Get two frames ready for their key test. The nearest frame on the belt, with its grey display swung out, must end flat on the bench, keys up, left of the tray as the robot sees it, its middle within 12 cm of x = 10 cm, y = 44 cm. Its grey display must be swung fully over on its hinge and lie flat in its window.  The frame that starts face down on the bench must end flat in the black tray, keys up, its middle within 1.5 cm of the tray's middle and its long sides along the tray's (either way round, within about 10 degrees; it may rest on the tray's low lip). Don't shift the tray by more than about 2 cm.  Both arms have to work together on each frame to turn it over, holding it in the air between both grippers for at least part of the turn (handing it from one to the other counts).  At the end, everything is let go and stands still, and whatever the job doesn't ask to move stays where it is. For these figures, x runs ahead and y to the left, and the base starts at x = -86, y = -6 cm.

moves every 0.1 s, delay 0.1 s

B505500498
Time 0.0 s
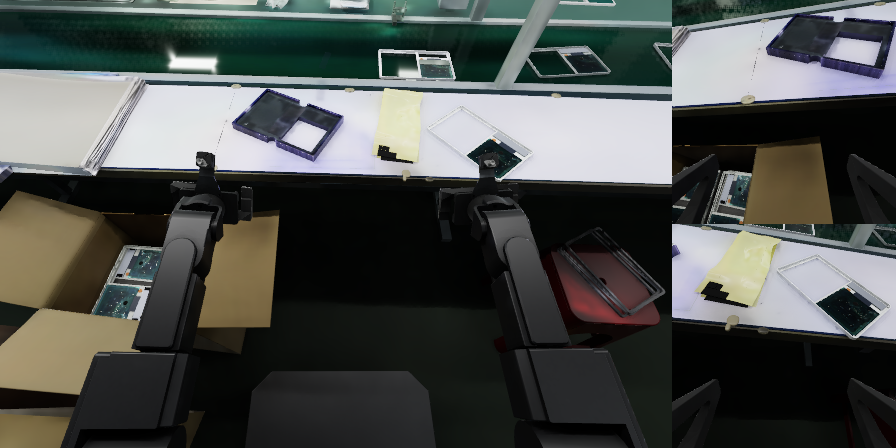C560 R573629350508555583599487499099e578604233 L440628352492552585599515500099e431605234

B510500499
R499498501 B515500500
B519500500
B520499500
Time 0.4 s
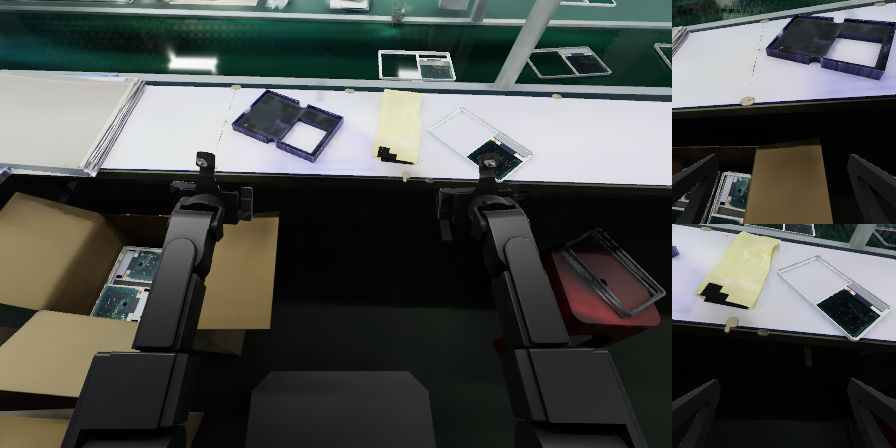C560 R572630348508555583599487499099e578605231 L440628349492552585599515500099e432605231

B521499500
B521499500
B521499500
B521499500
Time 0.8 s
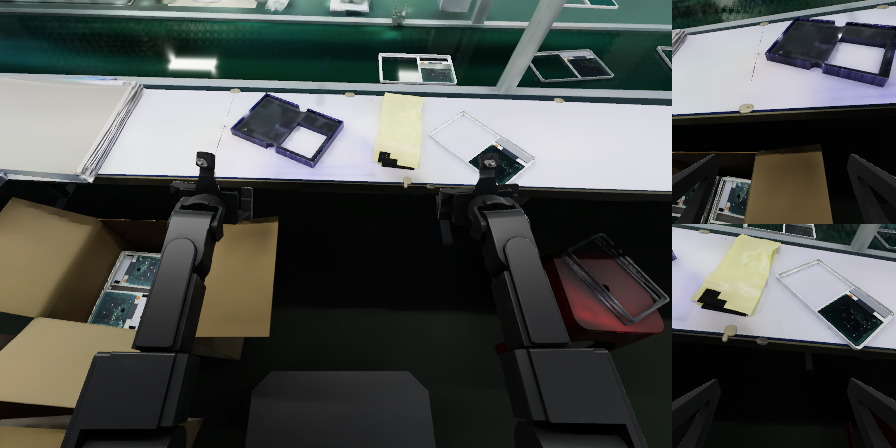C560 R573630349507555583599487500099e580605232 L440628348491552585599515502099e434605230

B521499500
B520499500
B520499500
B520499500
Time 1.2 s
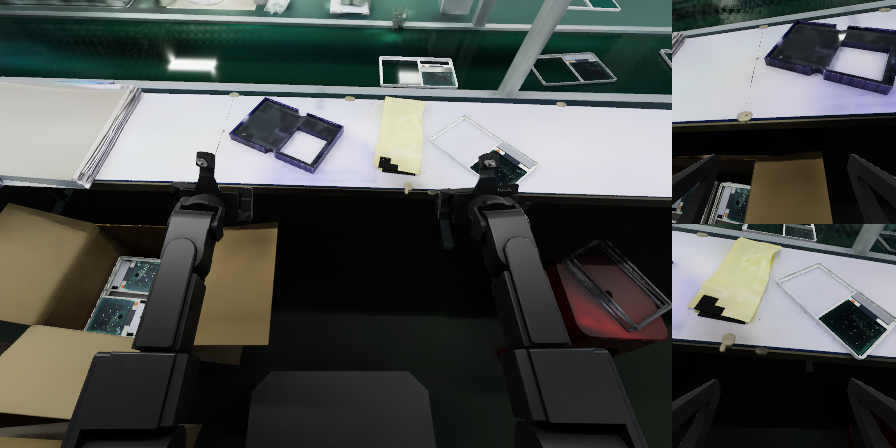C559 R573632352507555583599487500099e580607235 L441630351491552585599515501099e434607233

B520499500
B521499500
B521498500
B521498500
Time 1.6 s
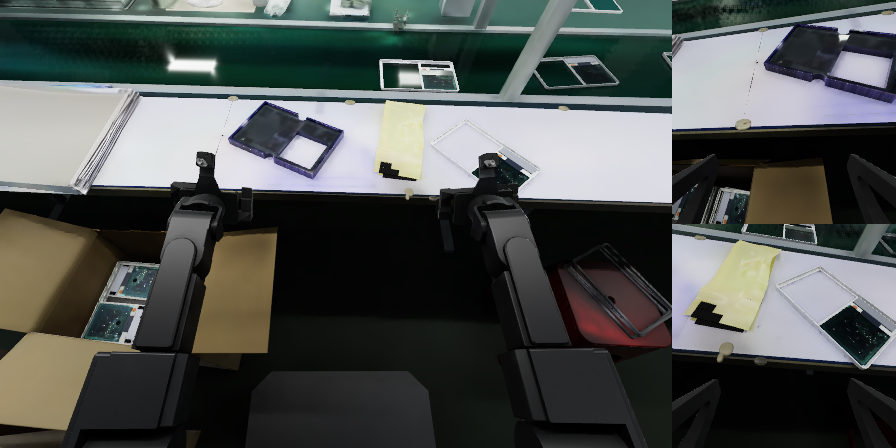C560 R572632350507555583599487500099e579607233 L440630350491552585599515501099e433607232

B521498500
B521498500
B521499500
B521499500
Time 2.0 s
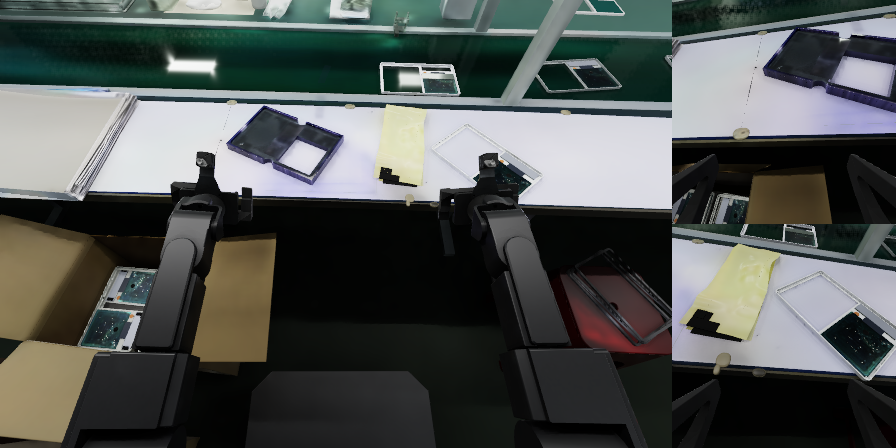C560 R567633352507555583599487501099e575608235 L435631350491552585599515502099e428608233

B520499500
B520499500
B520499500
B520498500
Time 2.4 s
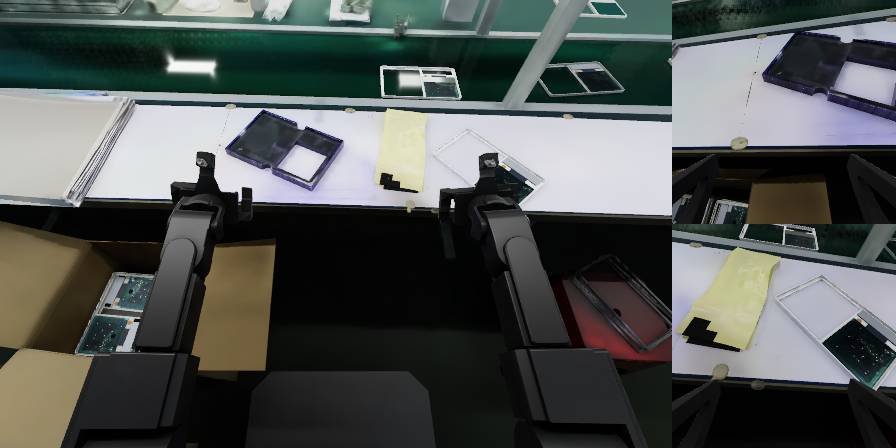C560 R572629350507555583599487501099e579604233 L439627349491552585599515502099e433604231

B521498500
B521498500
B521498500
B521499500
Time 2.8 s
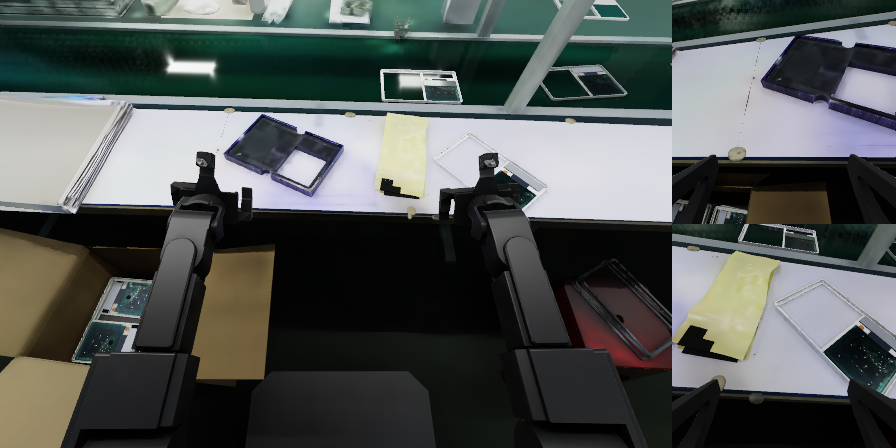C560 R572633350509555583599487498099e576608232 L439631352493552585599515499099e430608234

B521499500
B521499500
B521499500
B520499500
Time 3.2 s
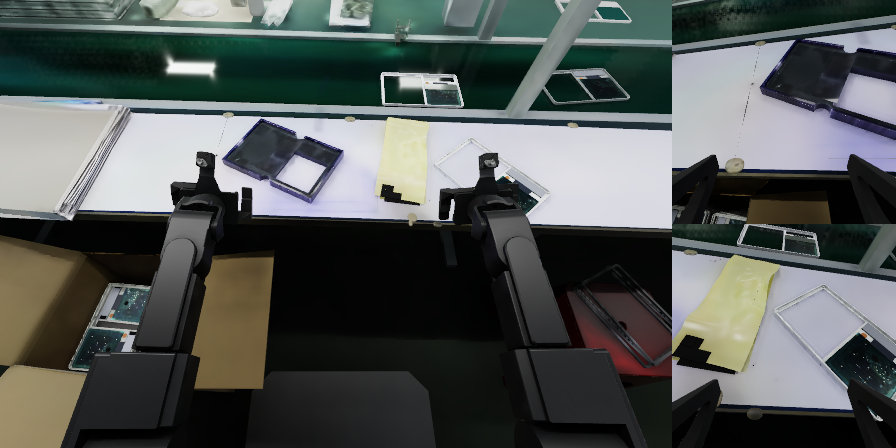C560 R572630352507555583599487501099e580605235 L440629351491552585599515502099e434606233

B520498500
B520498500
B520498500
B521498500
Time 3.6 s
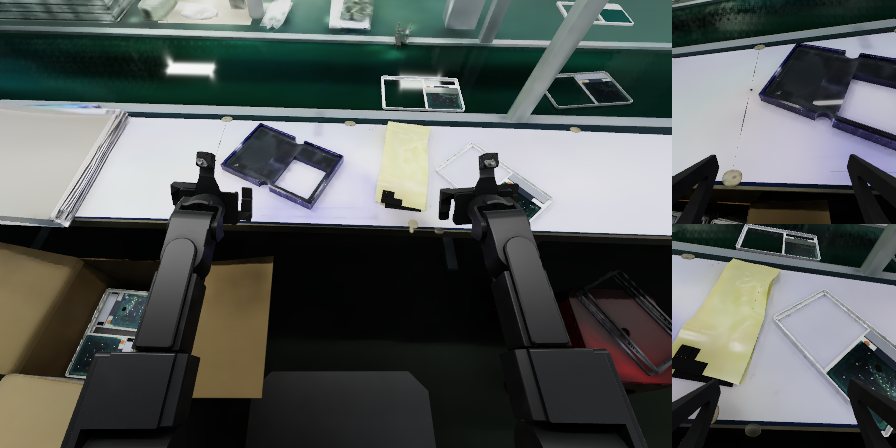C560 R574632351507555583599487500099e582607234 L442630350491552585599515502099e436607232

B521499500
B521499500
B521499500
B521499500
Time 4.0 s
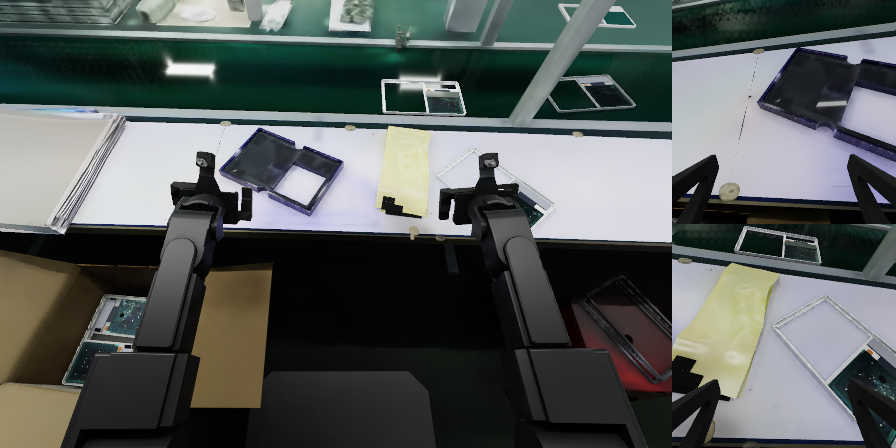C559 R573631351507555583599487500099e580606234 L440629350491552585599515502099e434606232

B521499500
B521498500
B521498500
B520498500
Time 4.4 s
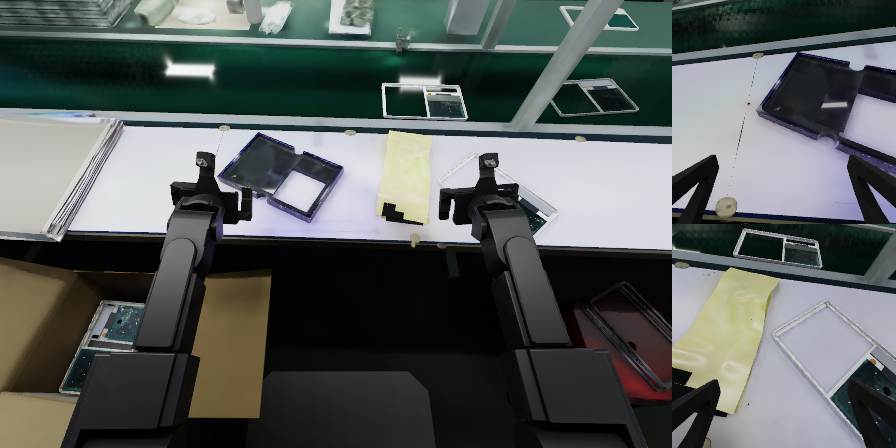C560 R571628351508555583599487499099e577603234 L438626351492552585599515501099e430603234

B520498500
B520499500
B520499500
B521499500
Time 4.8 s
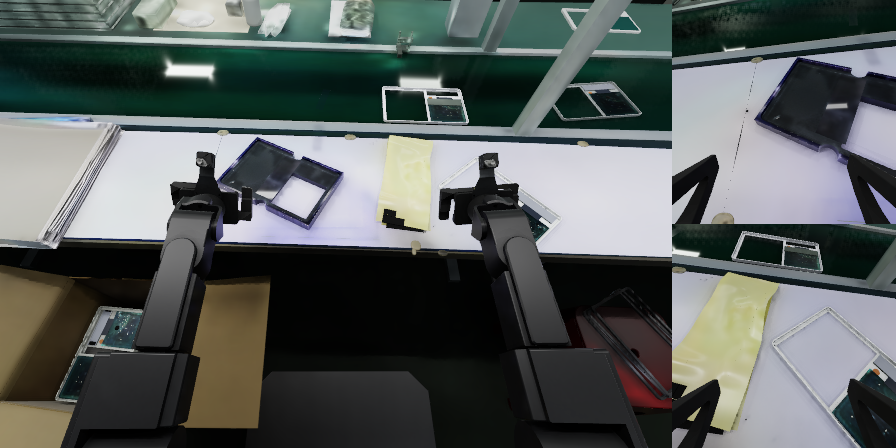C560 R571630345508555583599487500099e578606228 L439629345492552585599515501099e431606227

B521499500
B521499500
B521498500
B521498500
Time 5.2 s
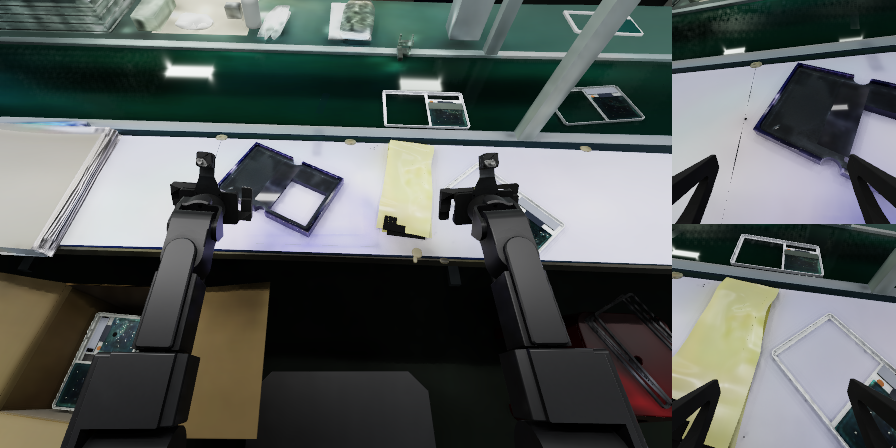C560 R572632349508555583599487499099e578608232 L440631350492552585599515500099e432608232

B521498500
B521498500
B520499500
B520499500
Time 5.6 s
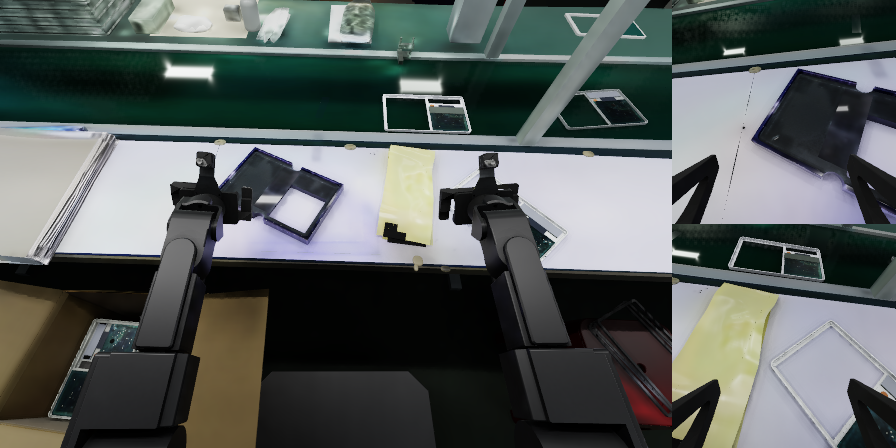C560 R574632349507555583599487500099e581608232 L442631348491552585599515501099e435608230

B520499500
B520499500
B521498500
B521498500
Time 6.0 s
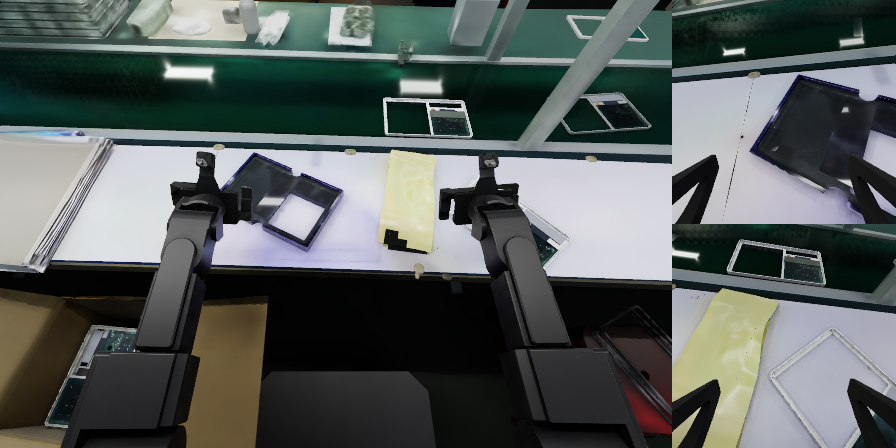C560 R574632351507555583599487500099e581607234 L441631351491552585599515501099e434608233

B521498500
B521498500
B521499500
B520499500
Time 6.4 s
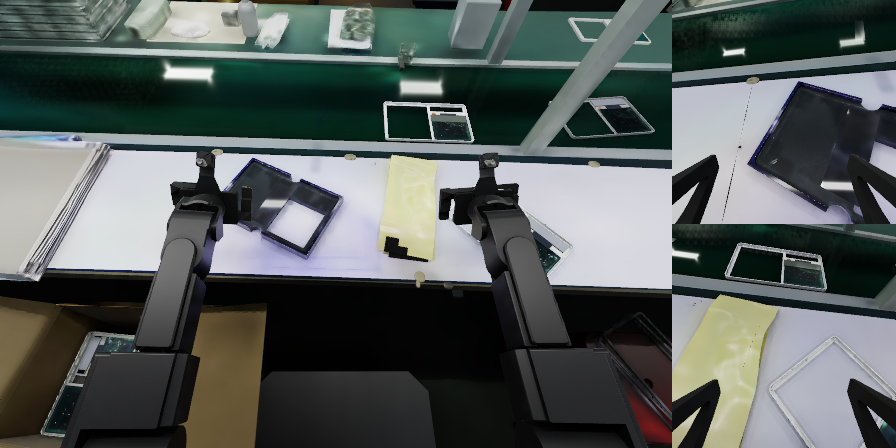C559 R570632356508555583599487500099e577607238 L438631355492552585599515501099e431608238

B520499500
B520499500
B521499500
B521498500
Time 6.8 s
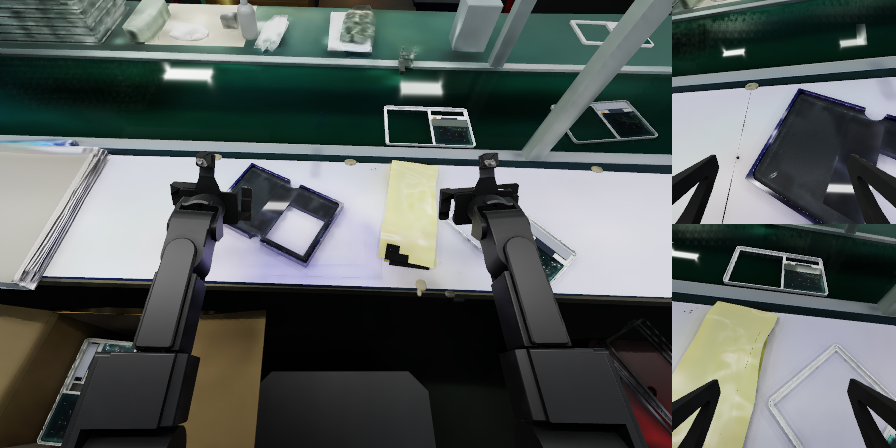C560 R570631350508555583599487499099e576606233 L438630351492552585599515500099e429607234

B521498500
B521498500
B521498500
B521499500
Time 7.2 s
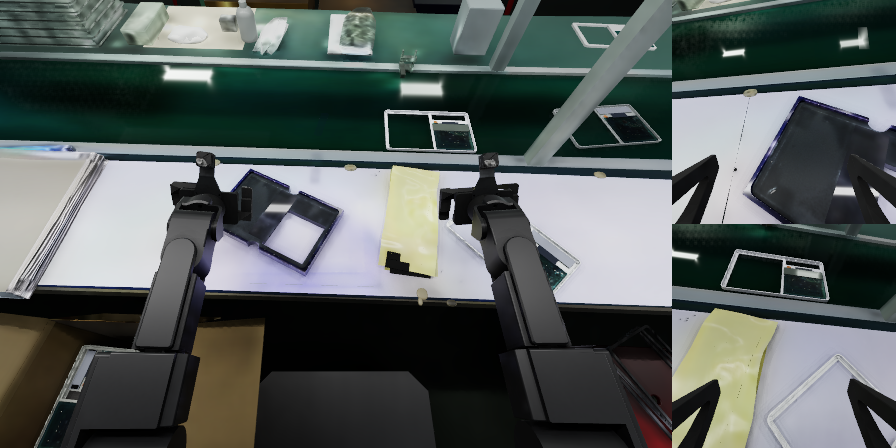C560 R574632349507555583599487500099e581607232 L442630349491552585599515501099e435607231

B521499500
B520499500
B520499500
B520499500
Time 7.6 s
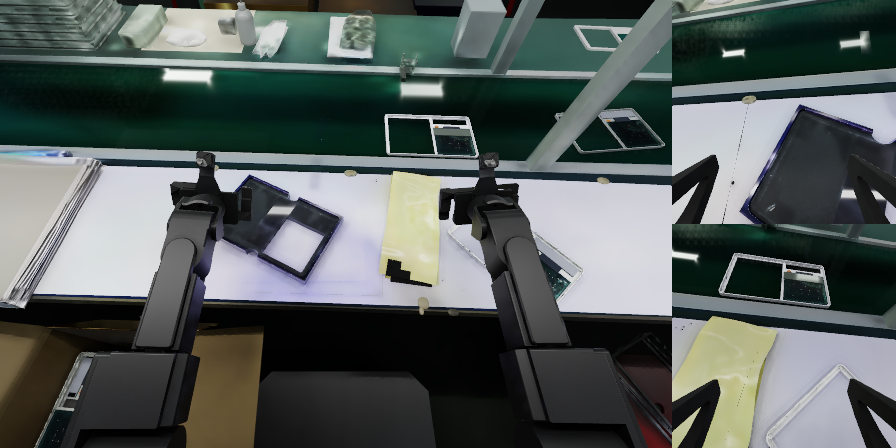C560 R574632350508555583599487500099e580608233 L441631350491552585599515501099e434608232

B520498500
B521498500
B521498500
B521498500
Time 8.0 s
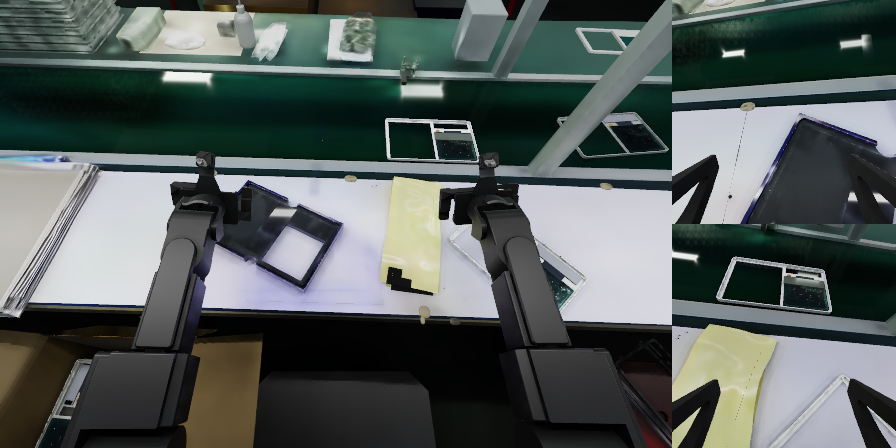C560 R572632350507555583599487500099e579607232 L439630349491552585599515501099e432607231

B521499500
B521499500
B521499500
B520499500
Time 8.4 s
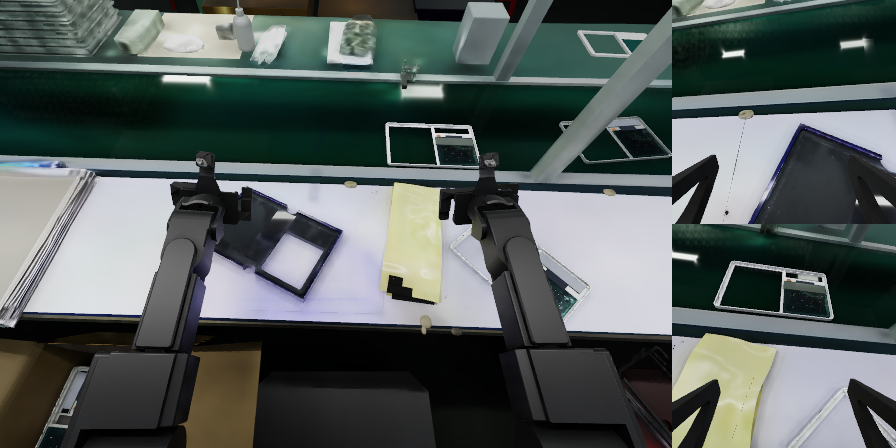C559 R571632346507555583599487500099e578607229 L439630346491552585599515501099e432607228

B520499500
B520498500
B520498500
B521498500
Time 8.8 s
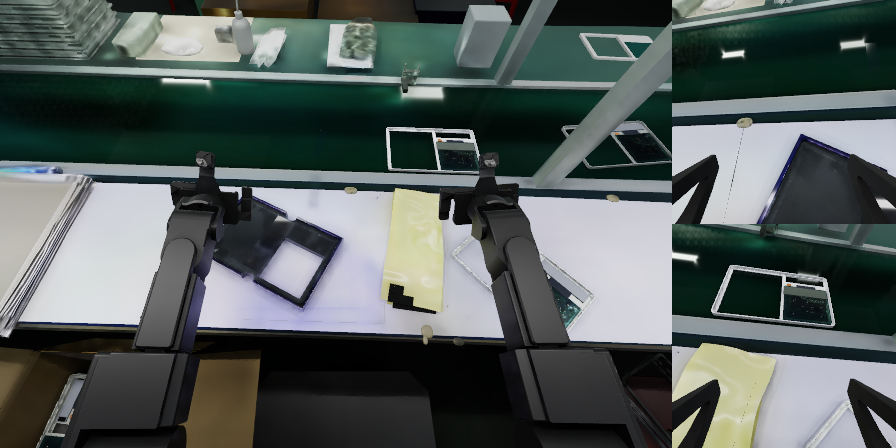C560 R574633346507555583599487500099e580608229 L441632346491552585599515501099e434608228

B521498500
B521499500
B521499500
B521499500
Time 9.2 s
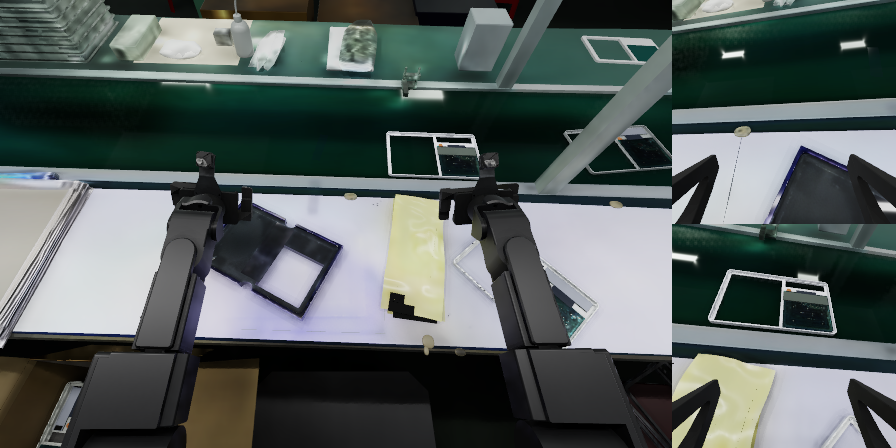C560 R570632352508555583599487500099e576608234 L437631352492552585599515501099e430608234

B521499500
B521499500
B520498500
B520498500
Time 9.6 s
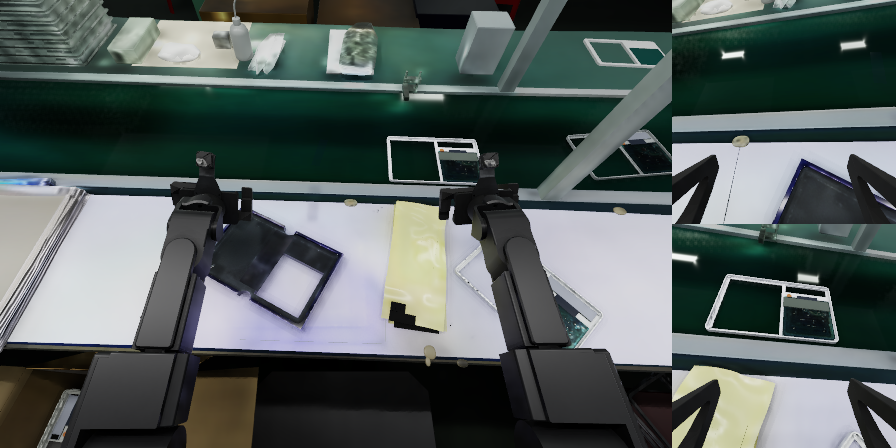C560 R573632349508555583599487499099e579607231 L441630350492552585599515500099e433607232

B520498500
B520498500
B521499500
B521499500
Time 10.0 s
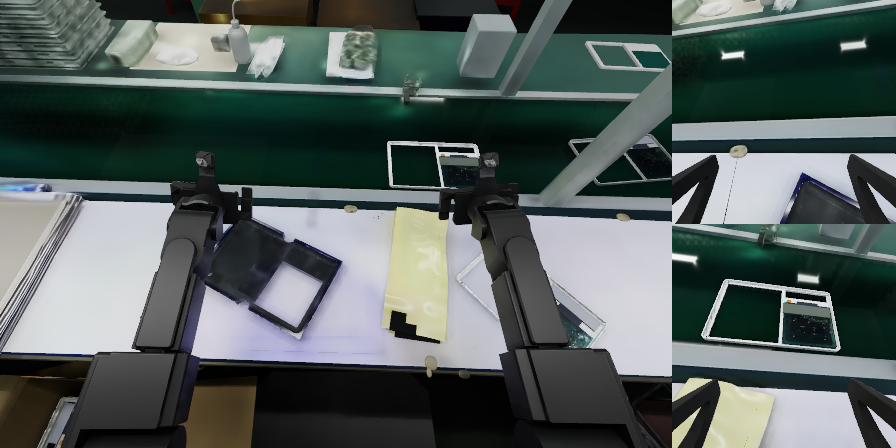C560 R573634354508555583599487500099e580609237 L441632354492552585599515501099e433609236

B521499500
B521499500
B521499500
B521498500
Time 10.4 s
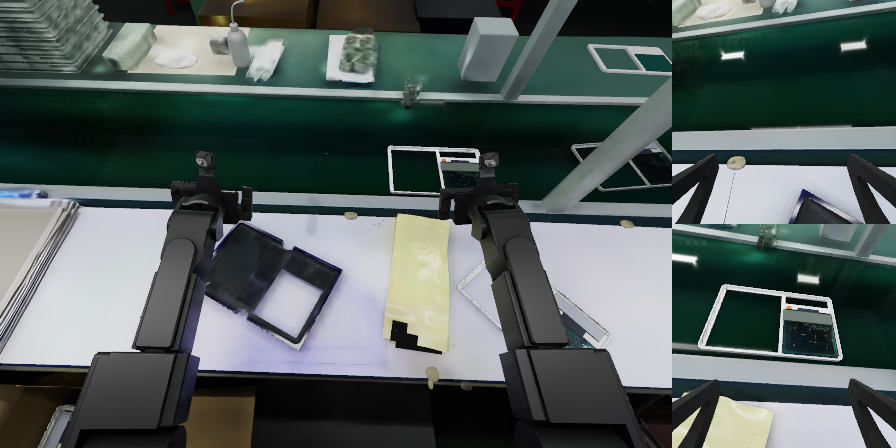C560 R571631349508555583599487499099e578606232 L439629350492552585599515500099e431606232

B521498500
B520498500
B520498500
B520499500
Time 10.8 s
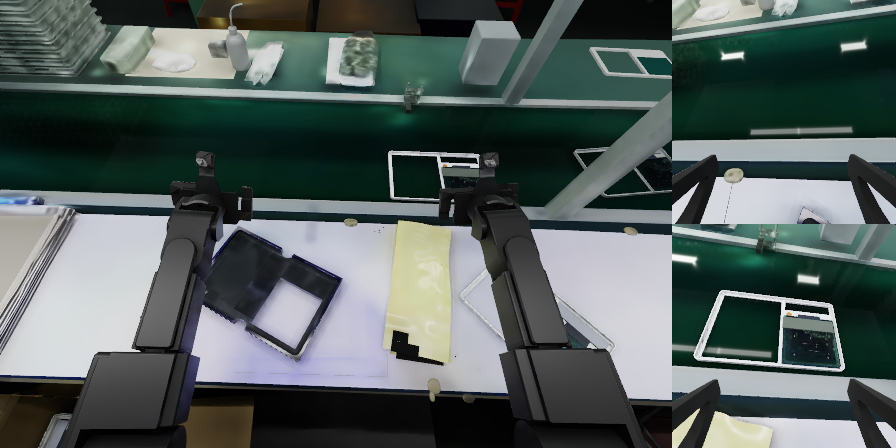C560 R574632349508555583599487500099e580607232 L441631349491552585599515501099e434608231

B520499500
B521499500
B521499500
B521499500
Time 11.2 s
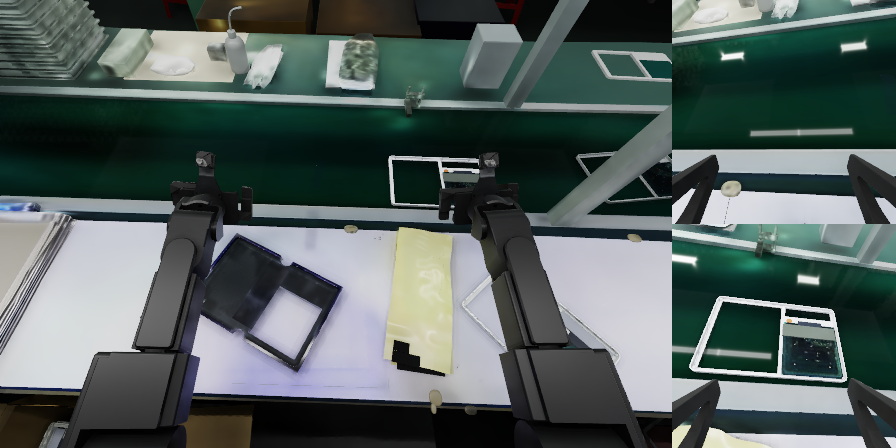C560 R577630349508555583599487500099e584605232 L444628349491552585599515501099e437605231

B521498500
B521498500
B521498500
B521498500
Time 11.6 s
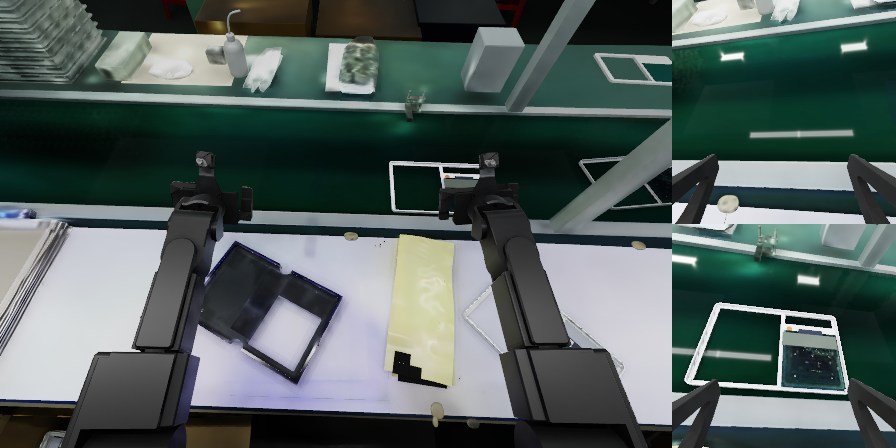C560 R574637349508555583599487499099e580613232 L441636350492552585599515500099e433613232

B520499500
B520499500
B520499500
B520499500
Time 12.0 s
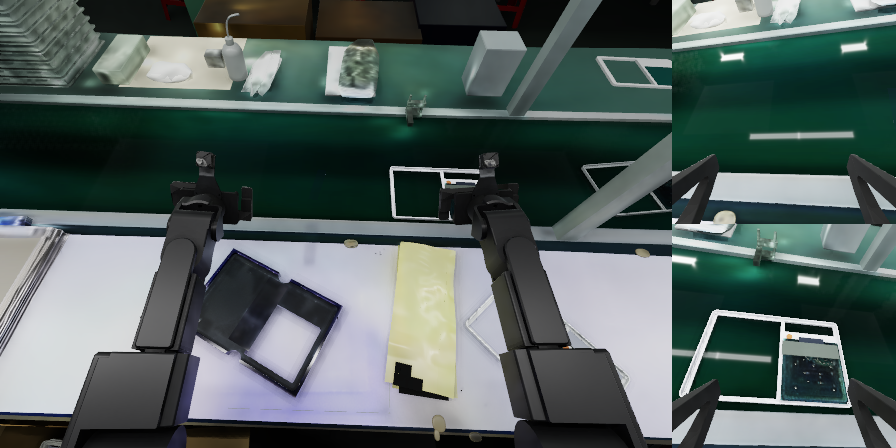C560 R572631348507555583599487500099e579606231 L440629347491552585599515501099e433606229

B521499500
B521498500
B521498500
B521498500
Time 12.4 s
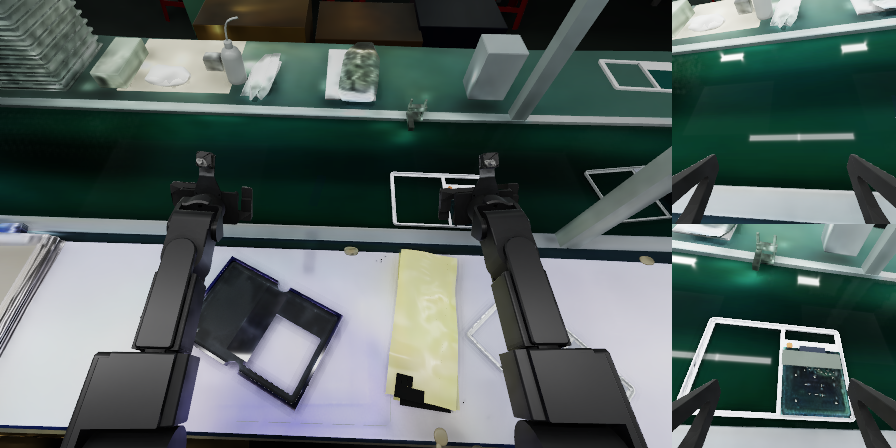C560 R574630351507555583599487500099e582605234 L442628350491552585599515501099e435605232

B521498500
B521499500
B521499500
B520499500
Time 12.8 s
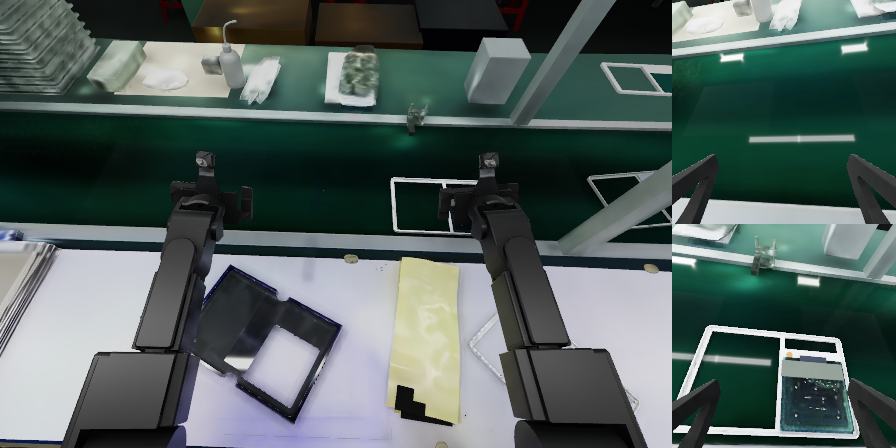C560 R576634350507555583599487500099e583609233 L443632349491552585599515501099e436609231

B520499500
B515499500
B511499500
B506499500
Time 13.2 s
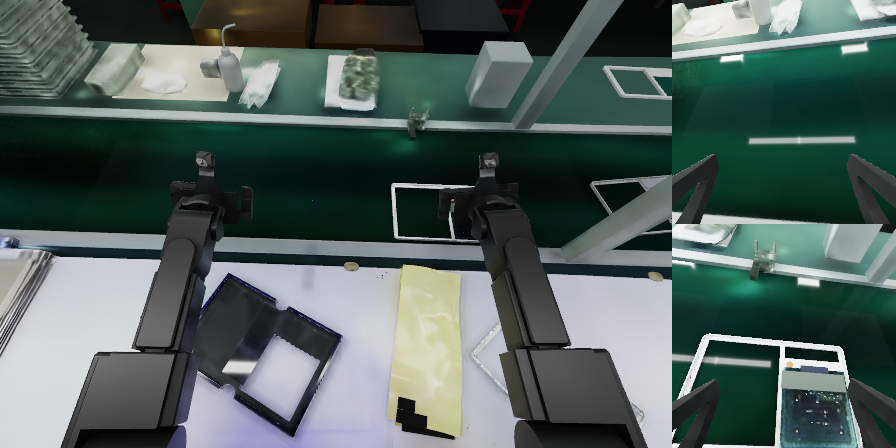C560 R569634349507555583599487500099e576609231 L436632348491552585599515501099e429609230

hold
hold
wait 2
R499504498496494497494
R499507495492487494494
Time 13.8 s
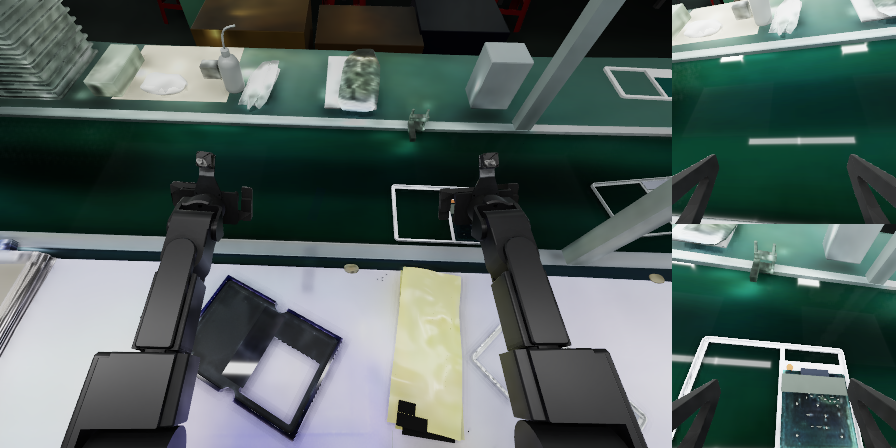C560 R568635347505557582599486503097e578609231 L436632348491552585599515501099e429609230

R502507495490485492489
R505505496491485491493
R499503499492484492490
R499505497491485492494
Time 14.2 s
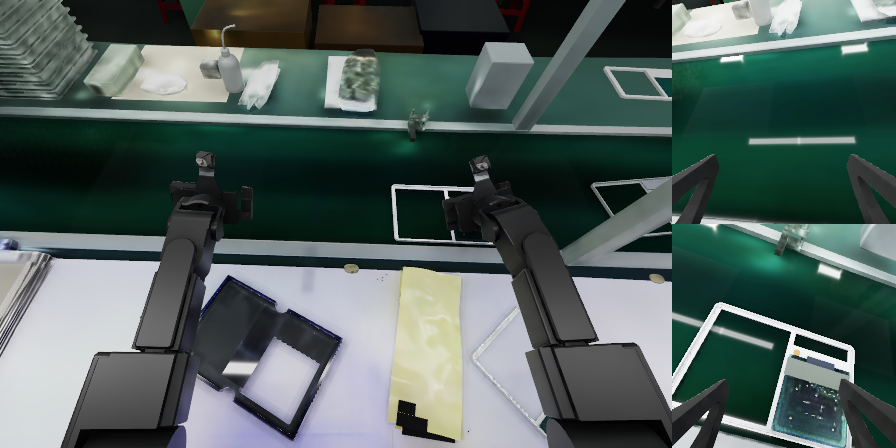C560 R567638345494567574594478528083e587605233 L436632348491552585599515501099e429609230

R502507497490485491489
R502509496490485492493
R503509496490485492490
R503510496490486491494
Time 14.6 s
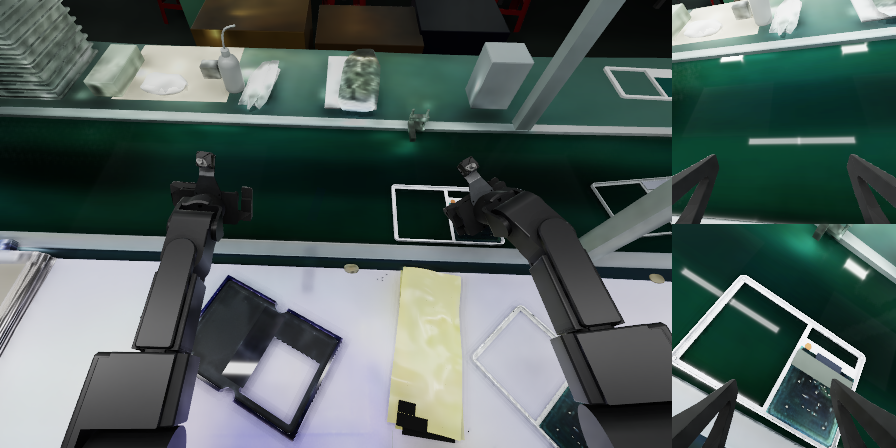C560 R566640342486579560580473553068e596600239 L436632348491552585599515501099e429609230

R503510496489486491489
R501509496489485492493
R504509497490485492490
R505510496490486492494
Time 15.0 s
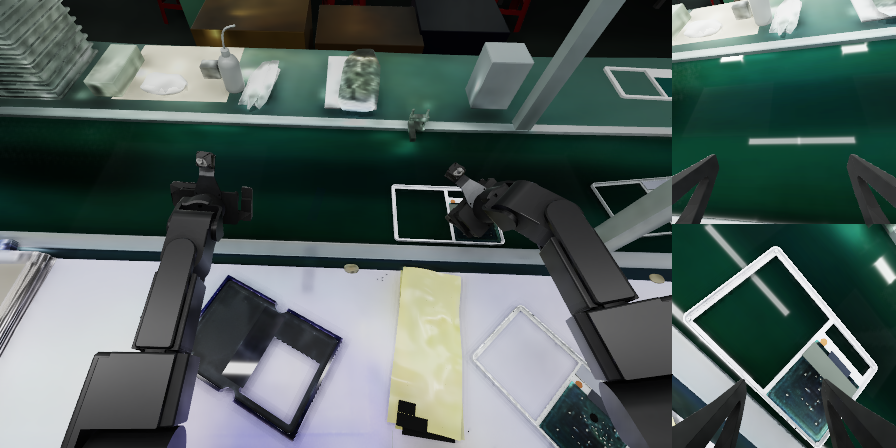C560 R565643340483587547565474571056e600595246 L436632348491552585599515501099e429609230

R505511495489486492489
R503510495489486492493
R504509497490486491490
R504509496490486492494
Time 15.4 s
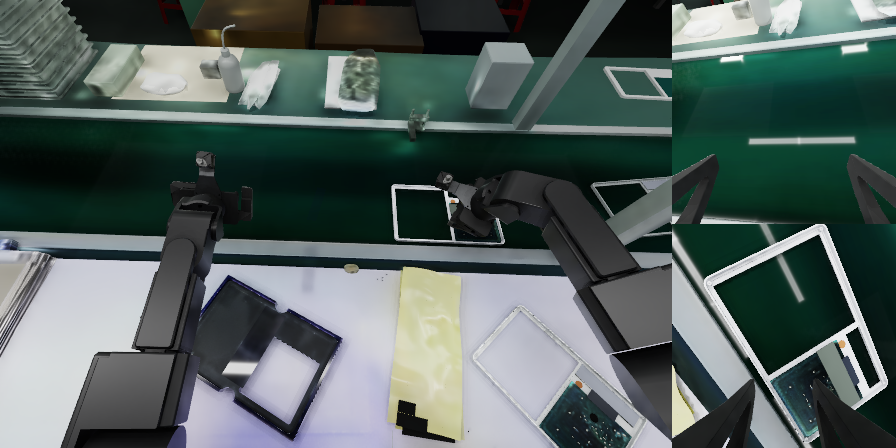C560 R564646337485595528542480588040e603590256 L436632348491552585599515501099e429609230

R504510495489486492490
R505510495489486491493
R505506498493492494500
R504506499494493496493
